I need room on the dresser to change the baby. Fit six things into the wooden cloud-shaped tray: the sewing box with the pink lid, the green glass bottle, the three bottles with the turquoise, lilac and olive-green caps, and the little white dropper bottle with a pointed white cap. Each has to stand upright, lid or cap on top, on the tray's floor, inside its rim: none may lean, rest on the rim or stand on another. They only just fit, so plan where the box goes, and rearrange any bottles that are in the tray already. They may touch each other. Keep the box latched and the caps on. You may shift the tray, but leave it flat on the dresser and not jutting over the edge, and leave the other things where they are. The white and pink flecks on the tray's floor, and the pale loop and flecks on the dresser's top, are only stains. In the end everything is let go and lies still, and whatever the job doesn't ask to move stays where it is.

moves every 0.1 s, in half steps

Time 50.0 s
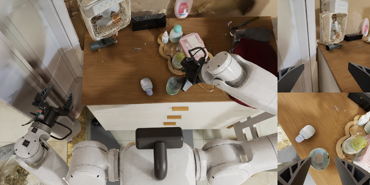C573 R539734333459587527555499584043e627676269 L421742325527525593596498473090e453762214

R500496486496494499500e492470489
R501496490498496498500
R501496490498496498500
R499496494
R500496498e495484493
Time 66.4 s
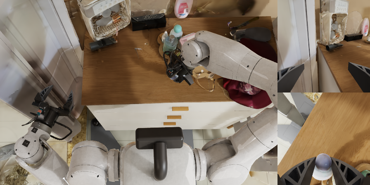C573 R535748339477597496449492586026e601656290 L421742325527525593596498473090e453762214

R527482516489536508490
R529482516491538509490
R528484514493538511490e541522478
R528484514498536512490e547526473
R524484515500536514490
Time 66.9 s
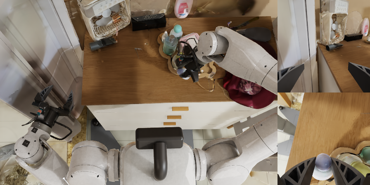C573 R542745342468595498478495597026e609660286 L421742325527525593596498473090e453762214

R524486513502536516490
R526488512504536516490
R526488511506536515490
R526488511508534515490
R524488511508534517490
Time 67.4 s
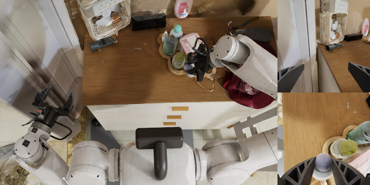C573 R549743346457589516515489598026e621669274 L421742325527525593596498473090e453762214

R524488511508534517490
R524488511508534517490
R524488511508534517490
R523488509508534515490
R521486509508534515490
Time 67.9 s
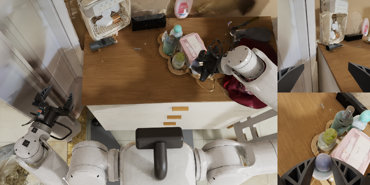C573 R557740350454581537547486587026e630684262 L421742325527525593596498473090e453762214

R522486511510534517490
R522486511510534517490
R521486509508534517490
R522486511508532517490
R522484511510532517490
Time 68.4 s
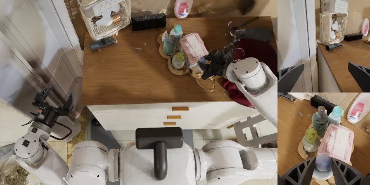C573 R564738353459571557574489567026e633705253 L421742325527525593596498473090e453762214

R522484511510534517490
R522484511510534517490
R522484511510532517490e494526473
R511490505505518509490e501494480
R513498504503516506490
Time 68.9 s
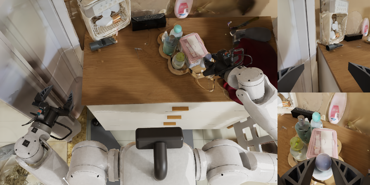C573 R569736356468562571589495545026e632716248 L421742325527525593596498473090e453762214

R517496508505522507490
R515498504505520509490
R504500501503510506490e500492488
R502506502503506504490e505482489
R506508503502508502490
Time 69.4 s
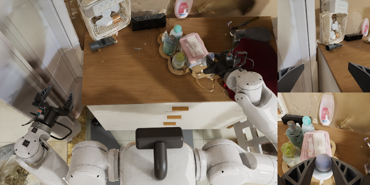C573 R572736357474558577595499532026e632716245 L421742325527525593596498473090e453762214

R508510501502510502490
R506510501503508504490
R500508500
Re502492498
hold
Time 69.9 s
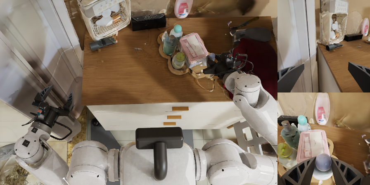C573 R573739357477557579596500528026e632717244 L421742325527525593596498473090e453762214

hold
R498496500
R498496500
R498496500
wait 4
R502516498500502498490
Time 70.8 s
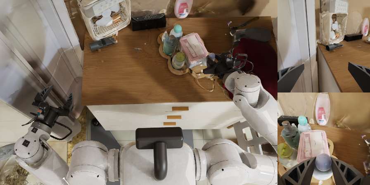C573 R573738357477557579596500528026e632716244 L421742325527525593596498473090e453762214

R505532495
R505548493
R501552496e501494490
R499554496e503488495
R502554498
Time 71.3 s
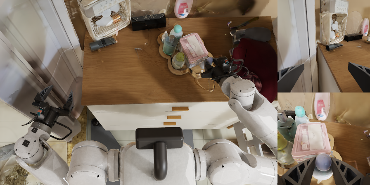C573 R573748357478556580596499527026e632716241 L421742325527525593596498473090e453762214

R504544497
R504534497
R504522497
R502516498
R502510500498502498514
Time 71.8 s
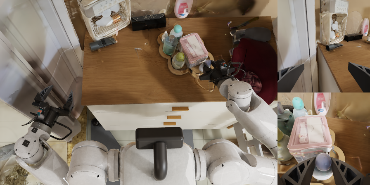C573 R573754357478557579596499527027e632716241 L421742325527525593596498473090e453762214

R504508499498502498514
R502504500500500498512
hold
R502504498
R502504498
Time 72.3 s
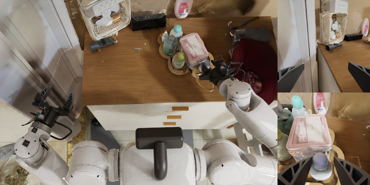C573 R573754357479557579596498527039e632715241 L421742325527525593596498473090e453762214

hold
R502476498
R501450496
R505416489504502501540
R509408477504502501540
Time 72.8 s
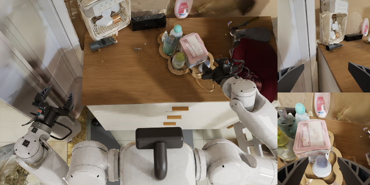C573 R574745354479559578596499527062e631717239 L421742325527525593596498473090e453762214

R513410466504500499536
R516420457504500499517e491512465
R513440464506502499507e493500465
R514464470
R508482483
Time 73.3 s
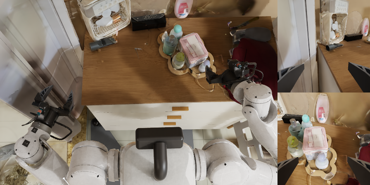C573 R577731345478559578596499528089e629721233 L421742325527525593596498473090e453762214

R501492496e499494492
R498496498e501492496
R498496498e501492496
R498498498e502492498
Re502490498
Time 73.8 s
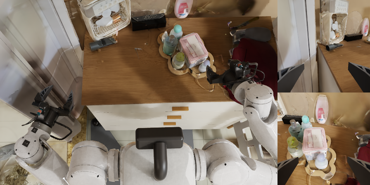C573 R577730345478558578596499528089e629721233 L421742325527525593596498473090e453762214

Re502490498
Re502490498
Re502490498
Re502490498
Re502490498
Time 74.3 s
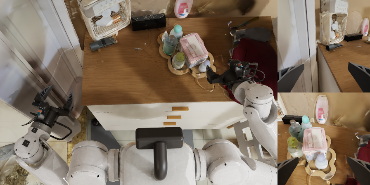C573 R577730345478558578596499528089e629721233 L421742325527525593596498473090e453762214

Re502490498
Re502490498
Re502490498
Re502490498
Re502490498
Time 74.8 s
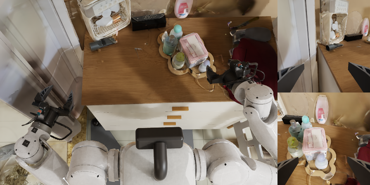C573 R577730345478558578596499528089e629721233 L421742325527525593596498473090e453762214

Re502490498
Re502490498
Re502490498
Re502490498
Re502490498
Re502490498
Re502490498
Re502490498
Re502490498
Re502490498
Re502490498
Re502490498
Re502490498
Re502490498
Re502490498
Re502490498
Re502490498
Re502490498
Re502490498
done
